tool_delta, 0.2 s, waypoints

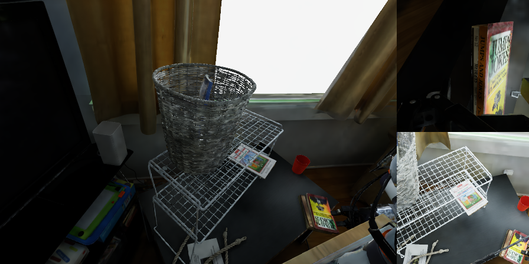R 684 841 464, -82 54 18, -53 -84 13, 86. Camera 869, 4 61 79, 100 -6 0

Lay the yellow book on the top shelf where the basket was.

R496501504498500500459
